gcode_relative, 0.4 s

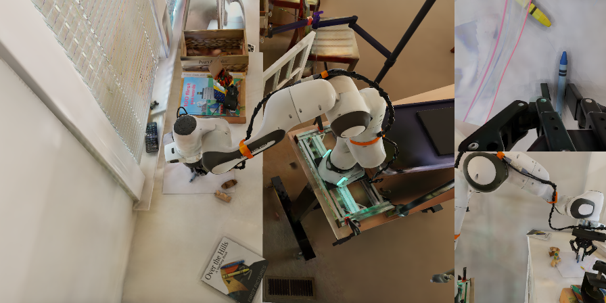R 645 -84 18, 0 -1 -100, -62 79 0, 24. Camera 657 392 1080, -13 -44 -89, -96 29 0

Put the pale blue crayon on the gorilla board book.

G91 G1 X-0.1 Y0.7 Z0.1 A0.0 B0.0 C0.3 S0.0
